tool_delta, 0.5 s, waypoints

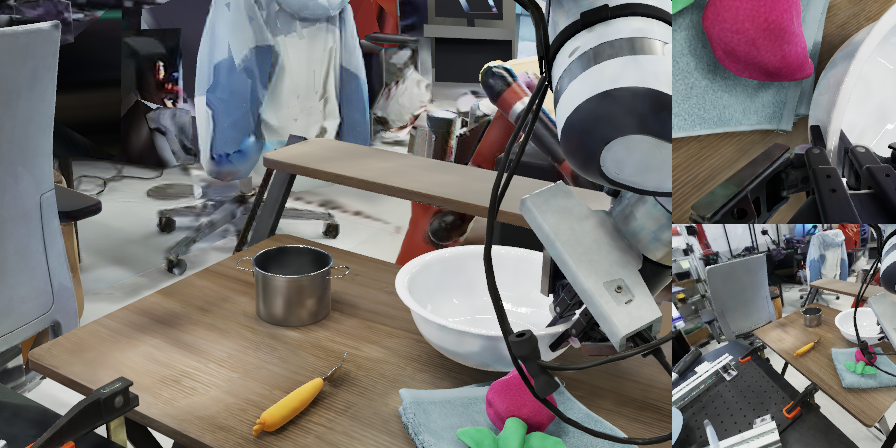R 212 383 705, -28 83 47, -44 -55 71, 11. Camera 459, 0 36 93, 100 0 0

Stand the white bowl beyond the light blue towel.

R458494512500501501489
